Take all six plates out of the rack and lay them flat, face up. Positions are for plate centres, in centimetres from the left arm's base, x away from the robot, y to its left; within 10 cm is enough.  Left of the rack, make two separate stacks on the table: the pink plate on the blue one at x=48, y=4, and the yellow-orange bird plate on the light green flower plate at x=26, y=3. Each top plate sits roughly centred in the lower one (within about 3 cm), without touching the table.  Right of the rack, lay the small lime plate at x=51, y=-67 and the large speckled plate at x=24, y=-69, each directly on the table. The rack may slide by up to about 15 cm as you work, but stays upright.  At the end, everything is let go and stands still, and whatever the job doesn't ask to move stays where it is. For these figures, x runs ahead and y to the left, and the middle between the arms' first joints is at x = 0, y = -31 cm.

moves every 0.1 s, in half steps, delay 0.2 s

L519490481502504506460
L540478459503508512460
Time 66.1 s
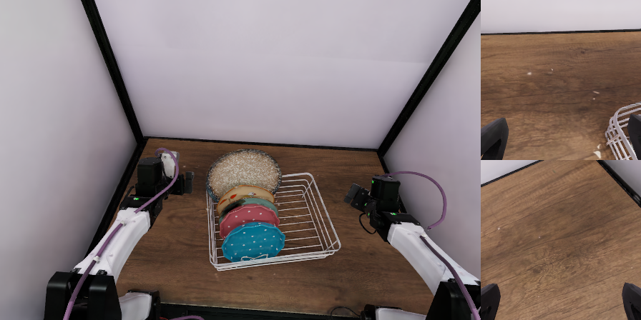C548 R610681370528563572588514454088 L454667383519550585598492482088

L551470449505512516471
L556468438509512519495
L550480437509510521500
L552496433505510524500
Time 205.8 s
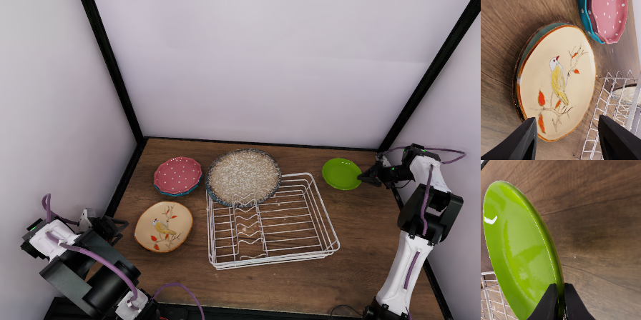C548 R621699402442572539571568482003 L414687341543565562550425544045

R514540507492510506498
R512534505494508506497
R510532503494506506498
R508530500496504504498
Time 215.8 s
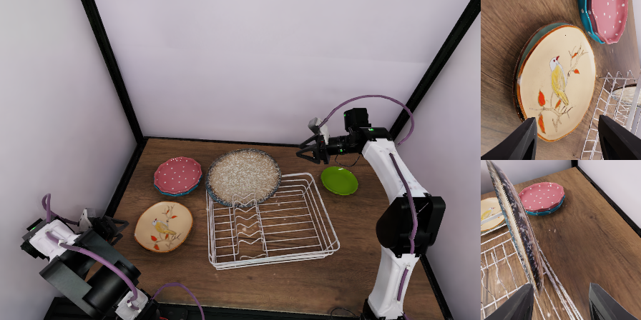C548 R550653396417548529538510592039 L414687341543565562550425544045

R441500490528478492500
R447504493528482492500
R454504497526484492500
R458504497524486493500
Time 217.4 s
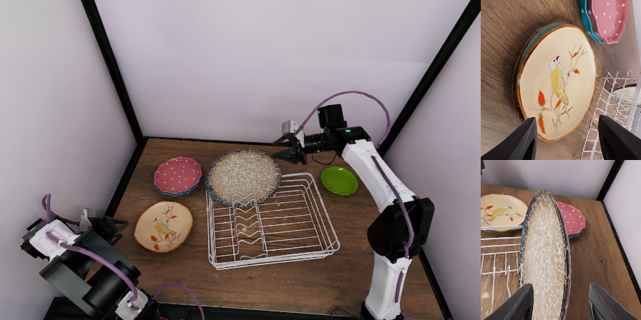C548 R529646389412544520512480597039 L414687341543565562550425544045

R497528518504504494500
R497532518502504494500
R499534514498502494500
R501534510496502494500
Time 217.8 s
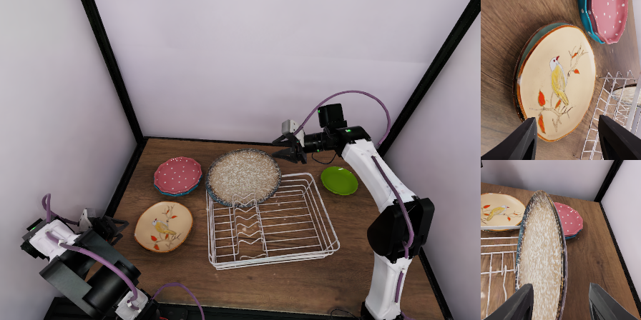C548 R528645390412543521512477597039 L414687341543565562550425544045

R500532508494502496500
R500528506494500496500
R500520502
R498510500
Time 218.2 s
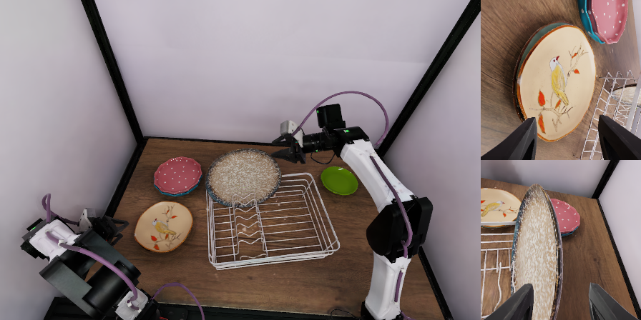C548 R529647392414545523513476596039 L414687341543565562550425544045

hold
R500494496
R500494496
R500494496
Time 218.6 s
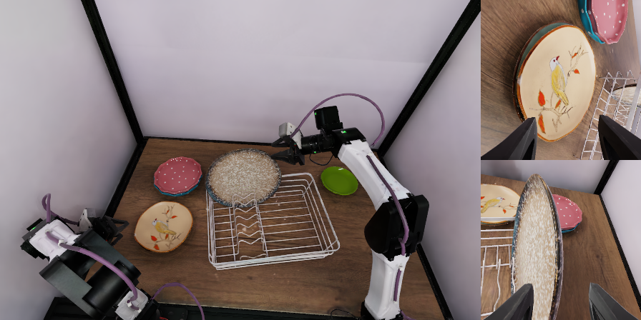C548 R528650392414546522512477597039 L414687341543565562550425544045

R500492498
R500492498
R500492498
R500490500
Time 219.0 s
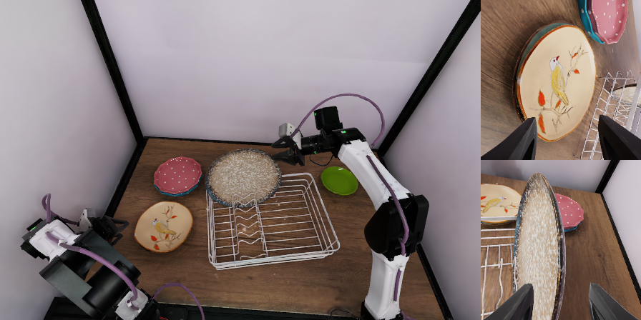C548 R528651392414547521512478597039 L414687341543565562550425544045

R500490500
R484496503
R470506506502502502500
R472508506
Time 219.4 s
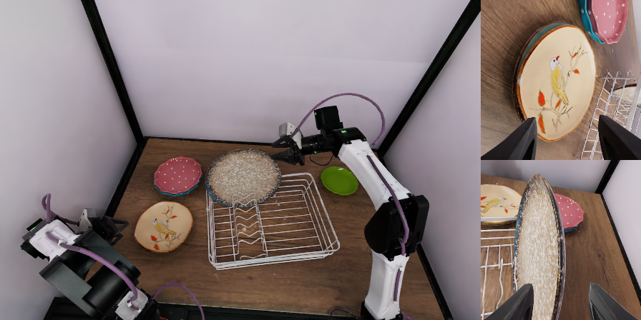C548 R528650392414547521512478597039 L414687341543565562550425544045

R471514512
R479522517
R483528519498506500500
R483534517496506498491
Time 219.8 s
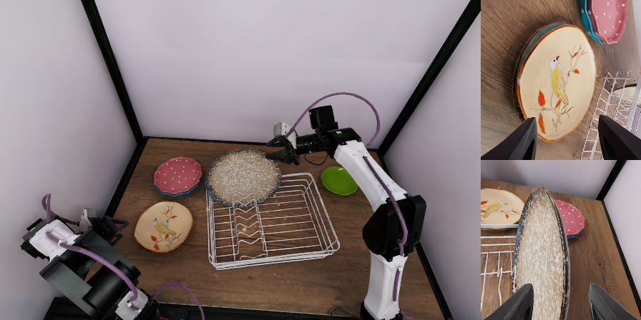C548 R524649391413545521510476596039 L414687341543565562550425544045

R483538517496506498491
R485538515494506498494
R491536515494506498500
R491536513494506498491
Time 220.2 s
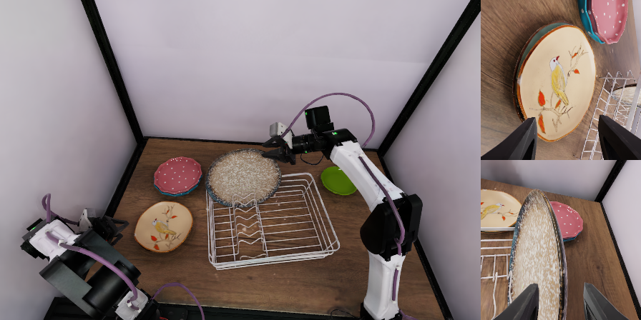C548 R521649392413545521511475596031 L414687341543565562550425544045

R491538515494506498491
R493536512494504498494
R495534510494504498495
R499530510496504498495
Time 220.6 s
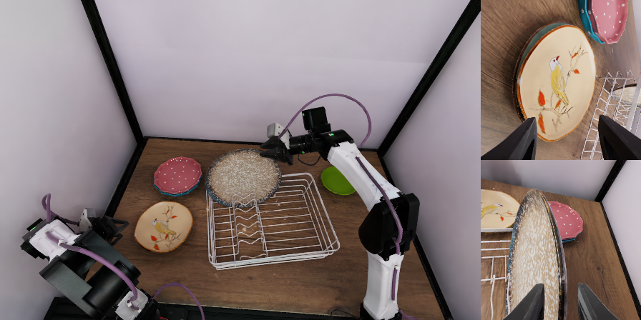C548 R519651393413545522511475596023 L414687341543565562550425544045

R501526510496506498500
R500524508496506498500
R500524508496504498500
R500520506
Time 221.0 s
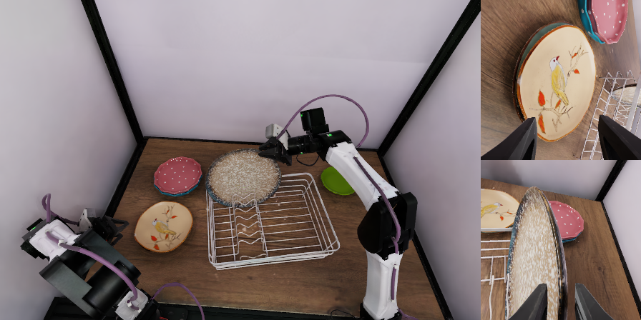C548 R519652393413545521511475596018 L414687341543565562550425544045

R500510506498502500482
R500508504498502500482
R500506502498502500492
R502506498498500500494
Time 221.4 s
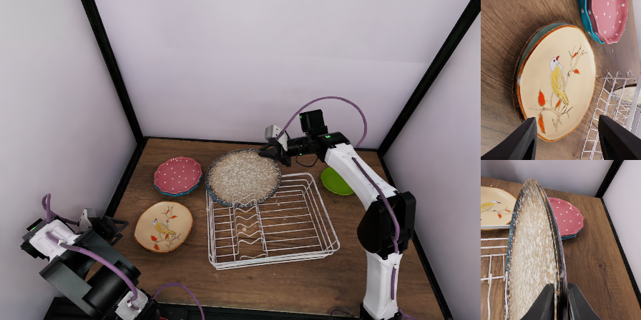C548 R519654394414545522512476596007 L414687341543565562550425544045

R502506498498500500494
R502506496498500500494
R502506496
R502506494
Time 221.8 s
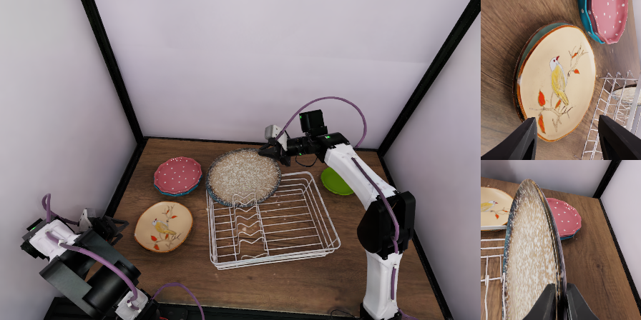C548 R518654395414545523513475596007 L414687341543565562550425544045

R502506494
R502506494
R502506494
R502506494
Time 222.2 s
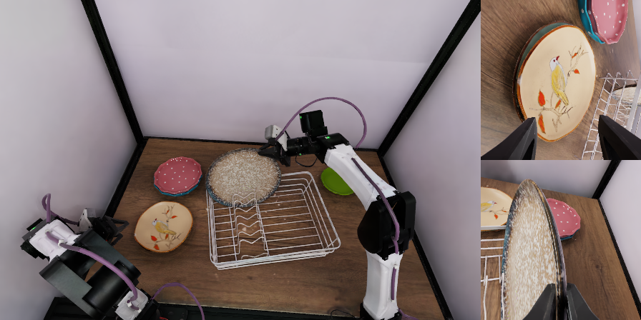C548 R518654395414544524513475596006 L414687341543565562550425544045

R502506496
R502506496
R502506496
R502504496
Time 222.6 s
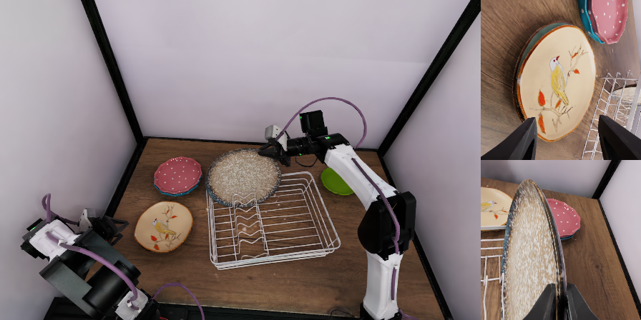C548 R518654395414544524513474596006 L414687341543565562550425544045

R502504496
R502504496
R502504496
R502504498
R502504496
R500504496
R500504496
R500504498
R502504498
R502504498496500498514
R500504498496500498511
R500504498498500498510
R498492508
R497490510508500502500
R497490510508500502500
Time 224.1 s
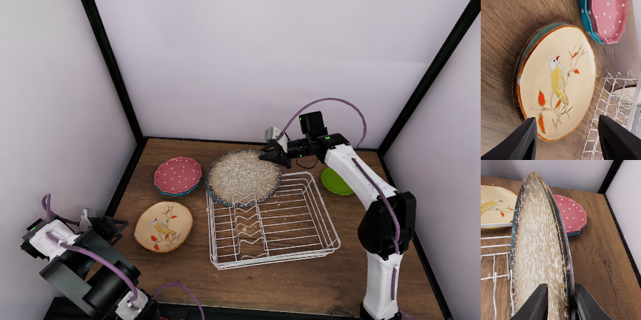C548 R519656393414547521513479597018 L414687341543565562550425544045

R495494510508500502500
R493498512508500502500
R493498510506500502500
R493494508506500502500
R492492506506500502500
R494490506506500502500
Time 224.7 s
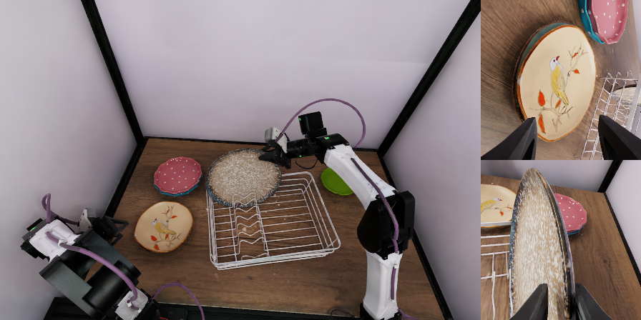C548 R519657394414547521513479597018 L414687341543565562550425544045

R494490506506500502500
R494490504506500502482
R494488504506498502482
R494490500504498502492
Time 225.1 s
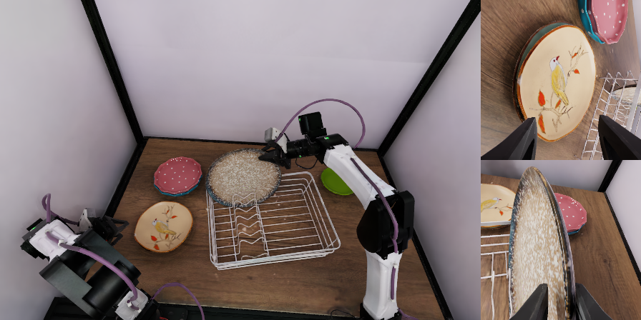C548 R519657394414547522513479597013 L414687341543565562550425544045

R494490500504498502492
R494490500504498502492
R494490500
R494490500
R494490500
R494490500
R494490500
R494490500
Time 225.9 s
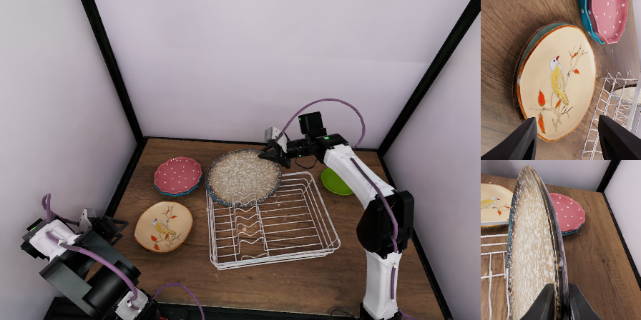C548 R519657394414547522513479597009 L414687341543565562550425544045

R496490500
R496490500
R496490500
R496492500
R496492500
R496492500
R498492502
R498492502
R500492502
R500492502
R500492502
R500492502
R500492502
R500492502
R500494502
R500494502
R501490488512500503492
R504486474520500505492
R505480458528500504492
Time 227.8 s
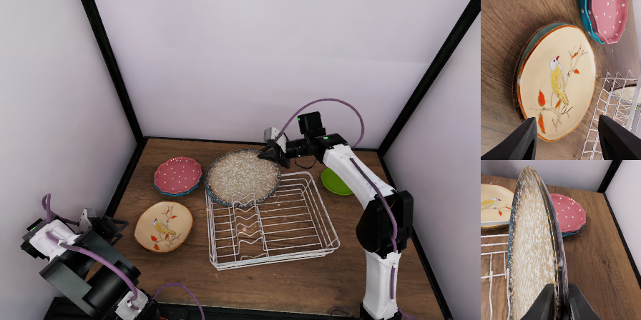C548 R518657394414547522513479597008 L414687341543565562550425544045

R509474449534500504492
R507460455532500502492
R508444461532500502492
R507420480524500503492
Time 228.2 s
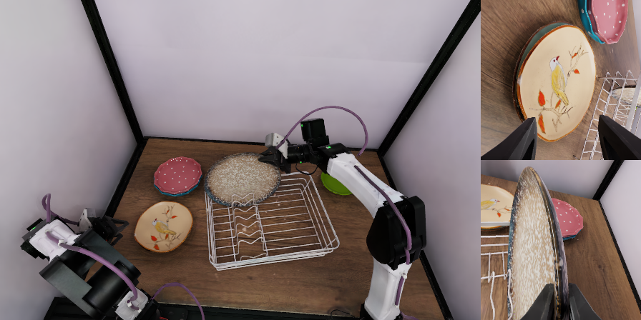C548 R519656389413543526514470594009 L414687341543565562550425544045

R510396493520500503492
R510368501518500505492
R511342511518500507493
R513356513521500511493
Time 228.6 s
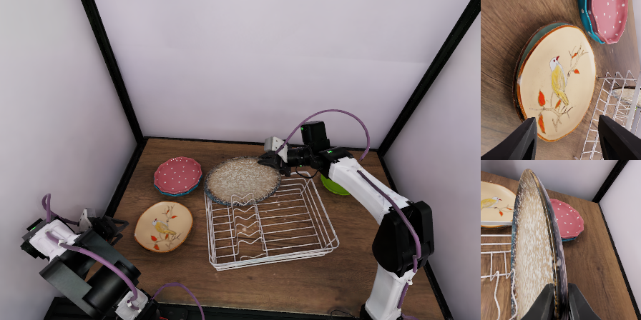C548 R518654386415544527512466593008 L414687341543565562550425544045

R513354513523500513493
R515358509521498513493
R515374509519498513493
R514392505519498513493
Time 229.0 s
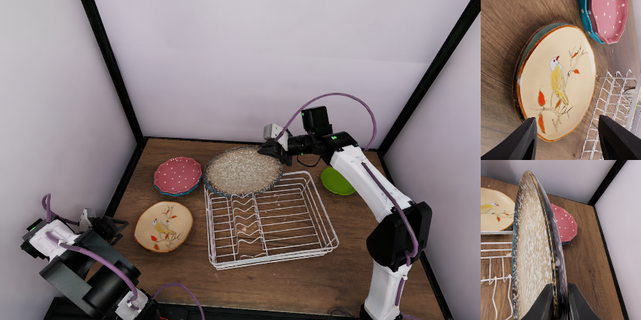C548 R517643388416546528512465593008 L414687341543565562550425544045

R516412493519498513493
R516420493517498513493
R516420497519498515493
R516416499521498515493
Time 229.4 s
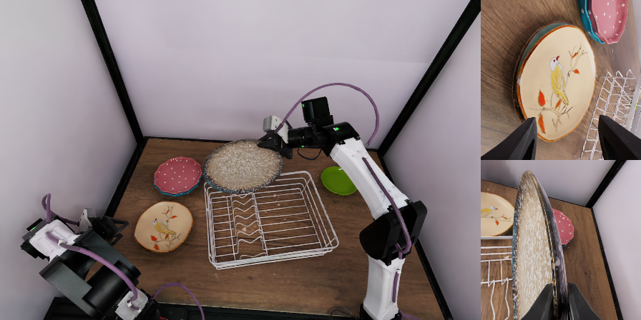C548 R517639389416547527511466593008 L414687341543565562550425544045

R510416497523498515493
R510420497521498515493
R506434494517496513493
R501448488513496511493
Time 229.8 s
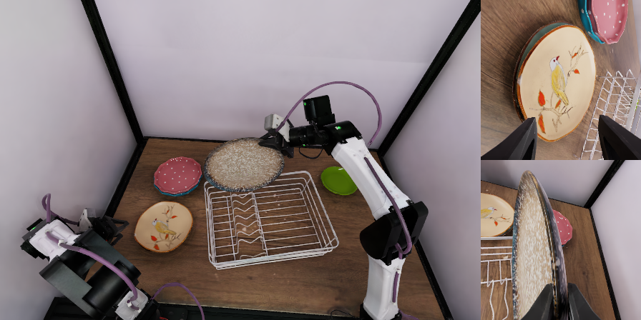C548 R518636390416545529512464592008 L414687341543565562550425544045

R497454482509494509493
R495462480506496508493
R497476484504496504493
R498492492
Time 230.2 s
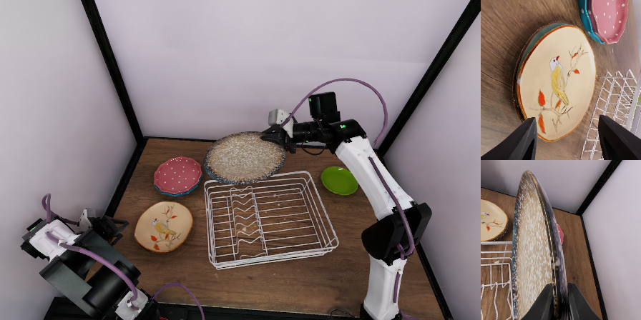C548 R519631390414540531513460591008 L414687341543565562550425544045

R498508502
R499520510
R501522512496504496493
R501522512496504496493
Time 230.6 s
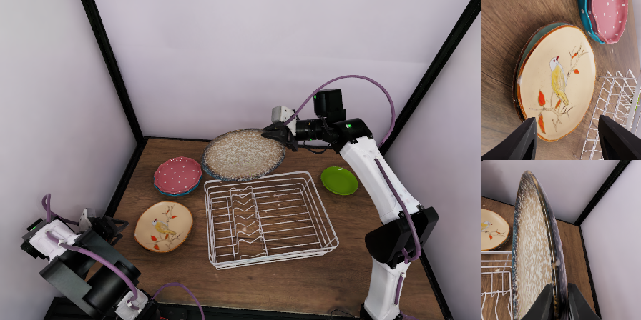C548 R518626387412537529512457590008 L414687341543565562550425544045

R501522512496504496493
R501522512496504496493
R501520512498504496493
R501520512498504496493
R501520512498504496493
R501520510498504496493
R501518510
R500518508
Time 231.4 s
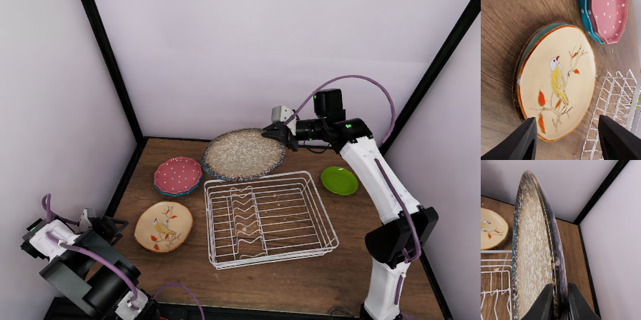C548 R519626388412537530513457589008 L414687341543565562550425544045

R500516506
R498514504
R498512502
R498508500
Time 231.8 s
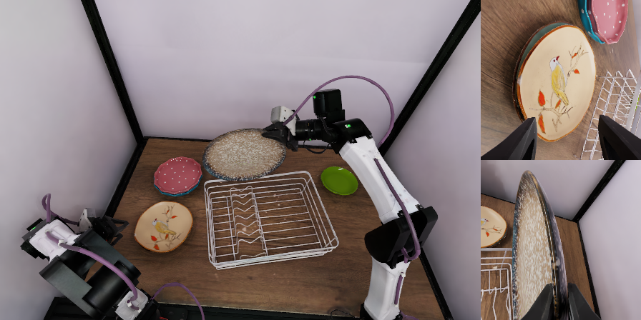C548 R519627389413538531514457589008 L414687341543565562550425544045

R500506500
hold
hold
hold
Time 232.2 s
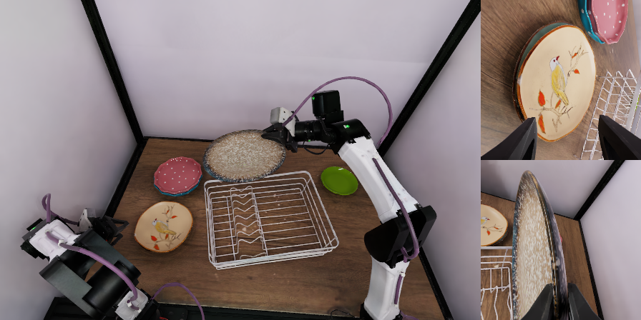C548 R519629389413539531513458590008 L414687341543565562550425544045

R498496498
hold
hold
hold
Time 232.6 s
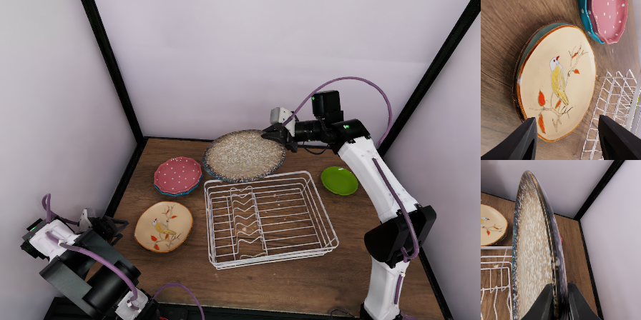C548 R519629389413539531514458590008 L414687341543565562550425544045

R514490495494508504493
R525482490487516509493
R545480481481524509493
R566464466479532509493
R589440454483538511493
R603426448487540513493
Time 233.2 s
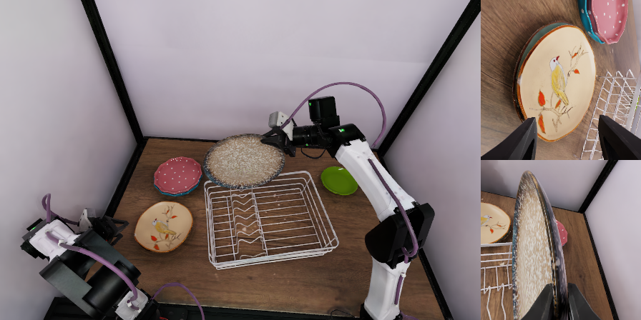C548 R520636390415542531518468593008 L414687341543565562550425544045

R581430451489532513493
R575452449483530513493
R571476455479530511493
R572498459475530510493
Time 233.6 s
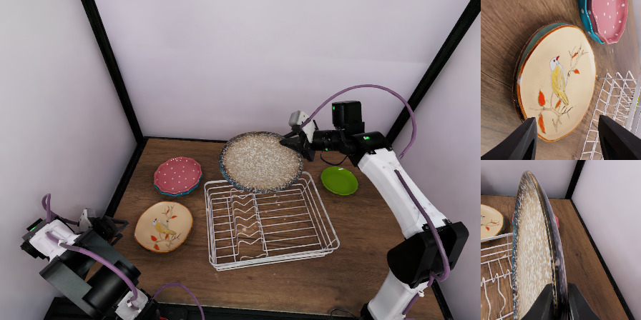C548 R534631385420542543535474590008 L414687341543565562550425544045

R581504457473532510493
R589502456475536510493
R583498455477534511493
R583498449475534514493
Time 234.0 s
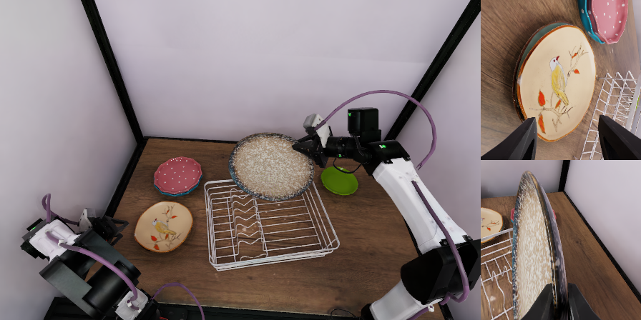C548 R543633381424544549547484587008 L414687341543565562550425544045

R579502447475532518493
R569508450475530520493
R571516448473530522493
R569516450474530526493
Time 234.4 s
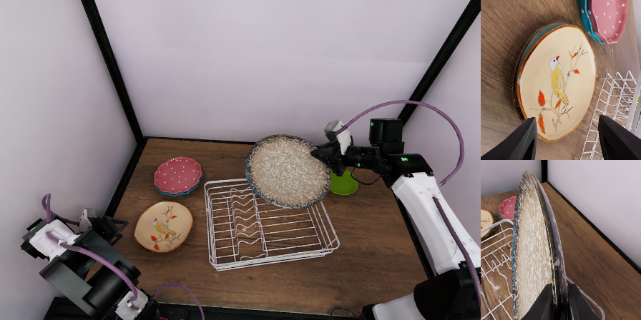C548 R557635376431545557561493579008 L414687341543565562550425544045

R557512454478526525493
R559512452480528531493
R555510450482526535493
R543506455484522533493
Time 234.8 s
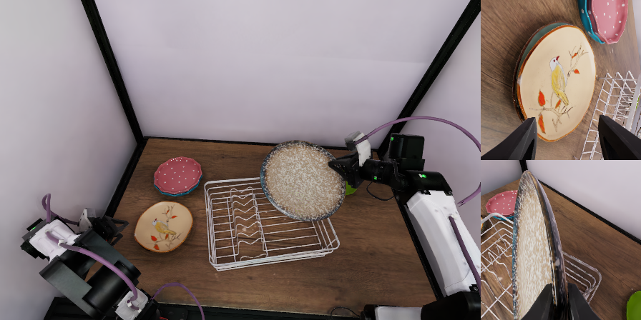C548 R570640371439547564574504567008 L414687341543565562550425544045

R545506455486522537493
R543506455487522541493
R534506460488516539493
R539508457489518541493
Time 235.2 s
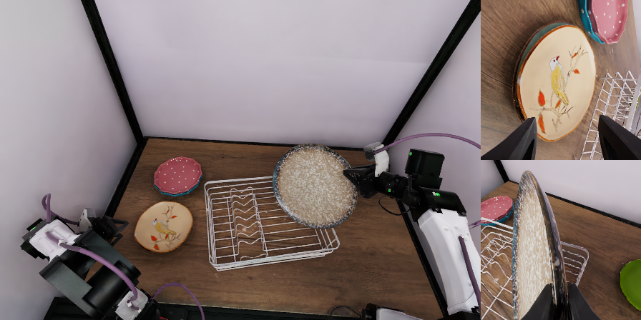C548 R581643366447545572584514553008 L414687341543565562550425544045

R542506459489520543493
R530506462491514543493
R536506462491518543493
R540508463491518545493
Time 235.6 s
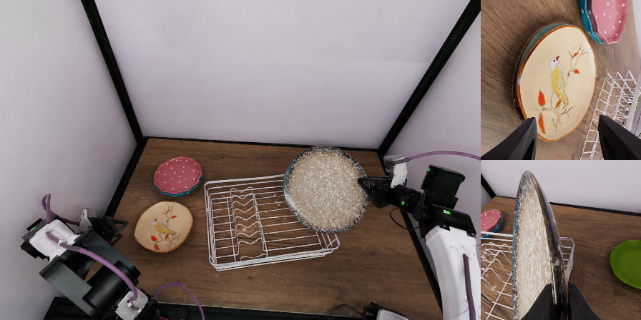C548 R592647361455541579589525538008 L414687341543565562550425544045

R528506466493512543493
R536508466491516545493
R540510465493518547493
R526510468493514545493
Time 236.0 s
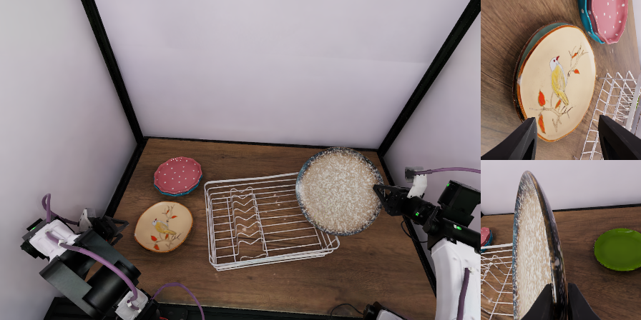C548 R602649357464538585591534524008 L414687341543565562550425544045

R534514466493518547493
R538514468493518547493
R526514470493514547493
R534520468493518549493
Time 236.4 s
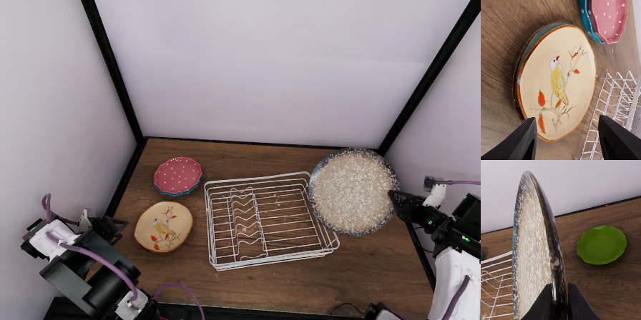C548 R613650353474535590590542510008 L414687341543565562550425544045

R538524468493520551493
R524524468493514551493
R530530466493518553493
R530536464495518554493
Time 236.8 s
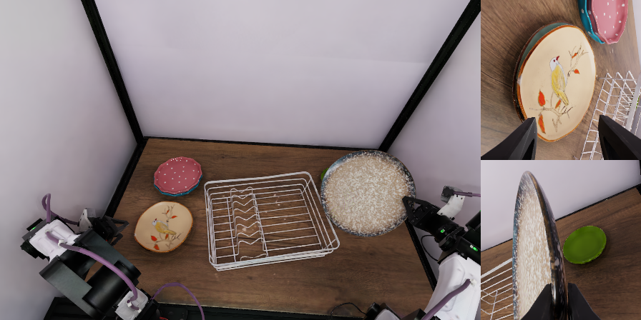C548 R623653349486533593586550495008 L414687341543565562550425544045

R518538469495514554493
R520550465495516556493
R518556463496516558493
R510558467498512558493
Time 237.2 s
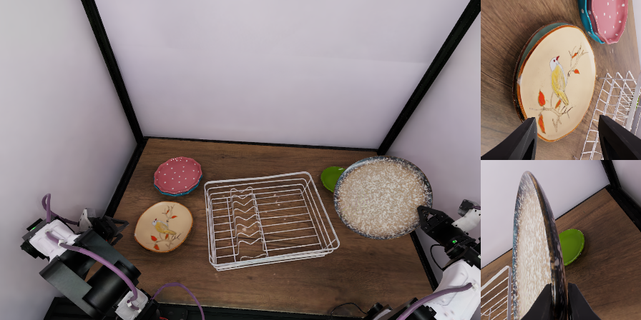C548 R633656343498533594580557482008 L414687341543565562550425544045

R506570462496512560493
R496576460498510560493
R489586455498510562493
R479592453500508564493
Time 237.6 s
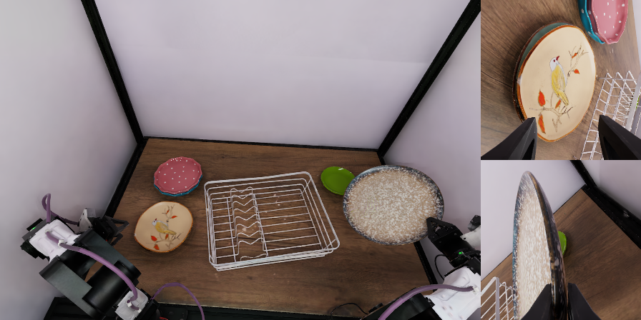C548 R640663337507535593571564470008 L414687341543565562550425544045

R469592456504504564493
R457592459506502562493
R450568473510496558493
R441564478514494557493
